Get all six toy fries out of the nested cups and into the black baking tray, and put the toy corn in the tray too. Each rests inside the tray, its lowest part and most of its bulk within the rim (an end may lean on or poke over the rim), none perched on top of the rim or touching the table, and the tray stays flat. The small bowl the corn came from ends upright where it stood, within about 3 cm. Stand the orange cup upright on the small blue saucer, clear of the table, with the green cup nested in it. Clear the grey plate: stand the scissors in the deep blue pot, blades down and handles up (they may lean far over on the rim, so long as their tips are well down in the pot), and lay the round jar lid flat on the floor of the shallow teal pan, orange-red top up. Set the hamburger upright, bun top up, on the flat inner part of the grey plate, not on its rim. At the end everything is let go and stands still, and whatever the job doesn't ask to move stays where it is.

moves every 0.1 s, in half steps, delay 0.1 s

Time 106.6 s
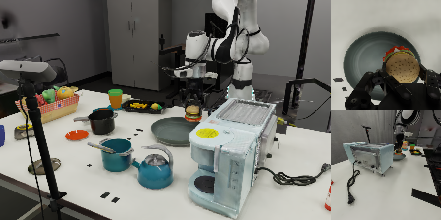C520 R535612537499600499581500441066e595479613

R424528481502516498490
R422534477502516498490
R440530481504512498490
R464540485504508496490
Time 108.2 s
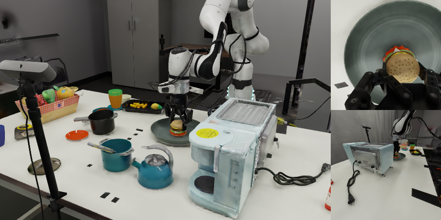C520 R521629534500600500574500433066e584491602

R498506496
R500506496
R500506496
R500506498
R500506498
R500506498
R500506498
R502506498
R502506500
R502506500
R502506500
R502504500500502500522
R502504500500502500522
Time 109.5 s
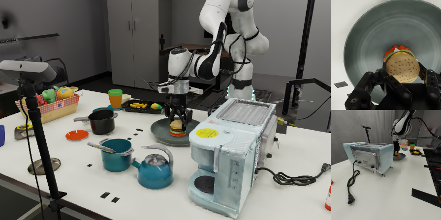C520 R520629533500600500574500433069e584492601

R502504500500500500522
R502498500500500500515
R502480498500500500506
R500464498
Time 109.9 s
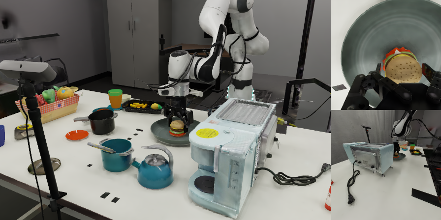C520 R521631533500600500574500433088e583492601

R502454500
R506448504
R508422508
R512398512
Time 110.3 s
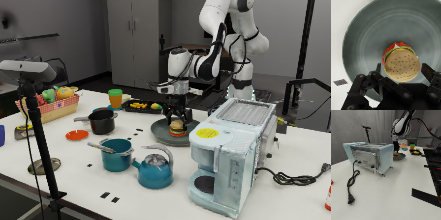C520 R519626531499600498574500433088e585490603

R512362518
R512338524
R512370528
R512412530
